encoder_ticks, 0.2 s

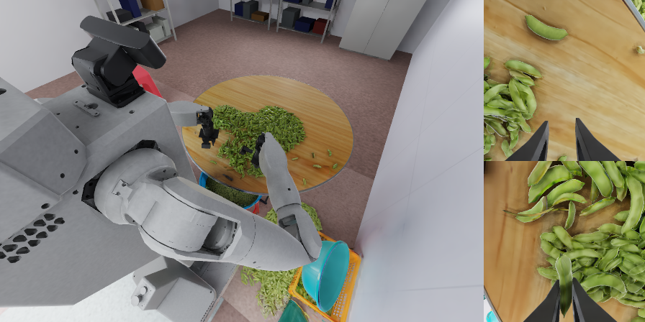R joints -26 -39 47 102 37 -31 87, 488 -129 69, -3 15 -99, 98 21 0, 11. L joints 44 50 -71 -106 -33 -6 82, 471 165 80, -1 1 -100, -49 87 1, 24. Camera -49 -379 906, 50 32 -80, 54 -84 0
1753,1607,2581,3207,2466,1698,3037,11,2550,2613,1242,837,1667,1975,2985,24

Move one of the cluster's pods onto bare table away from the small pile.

1738,1569,2592,3198,2423,1766,3019,10,2571,2580,1223,839,1655,1899,2992,23
